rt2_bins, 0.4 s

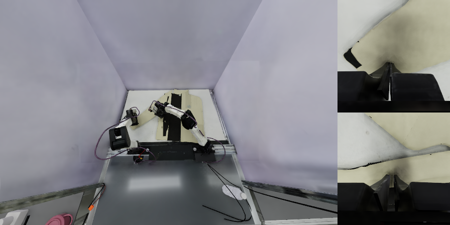R 342 105 34, 11 38 -92, 97 -25 1, 7. L 269 369 26, 43 11 -89, 21 -98 -3, 0. Camera -153 16 959, 51 0 -86, -1 -100 -1

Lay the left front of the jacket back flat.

0 126 123 137 160 124 130 255 128 128 128 128 128 128 255
